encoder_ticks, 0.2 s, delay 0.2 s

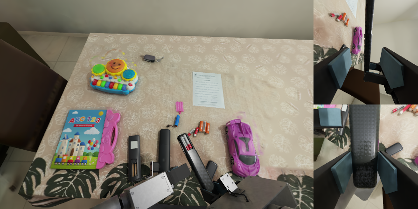R joints 149 -86 17 104 50 -88 -115, 356 -83 161, 19 37 -91, 44 -86 -26, 37. L joints -83 -114 119 -110 -27 59 -36, 401 3 173, 43 -87 -26, 5 -27 96, 47. Camera 374 65 608, 48 1 -88, 2 -100 0
3742,1069,2240,3235,2621,1050,738,37,1102,750,3407,794,1741,2723,1642,47

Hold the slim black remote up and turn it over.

3742,1068,2240,3235,2621,1050,738,0,1066,757,3460,895,1756,2618,1617,46
